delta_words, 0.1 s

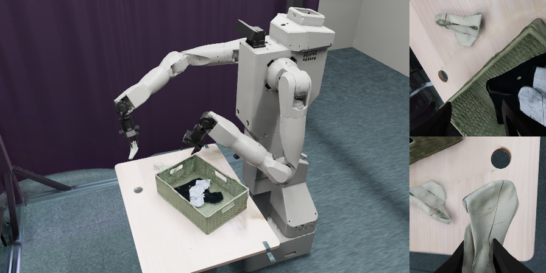R -359 1125 1563, 25 93 -27, -93 15 -35, 25. L -86 1116 1507, -46 88 5, 87 47 -14, 51. Camera 1302, 0 56 83, 100 0 0

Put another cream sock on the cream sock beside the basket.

R right 0 close 25 L right 23 up 1 near 30 tipaway 1 cw 4 tipright 3 open 1
